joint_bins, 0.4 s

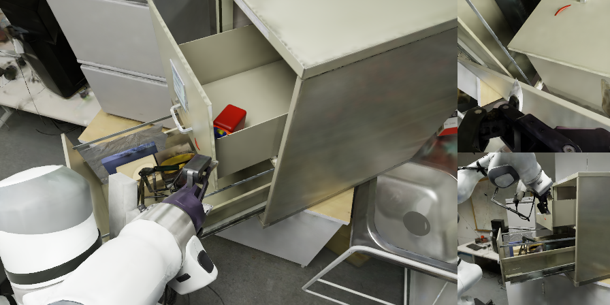R joints -82 -31 14 -109 56 99 15, 401 -304 580, 79 3 -61, 60 12 79, 91. Camera 156 -453 1107, 51 22 -83, 39 -92 -1

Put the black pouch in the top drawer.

123 111 138 113 120 125 162 255
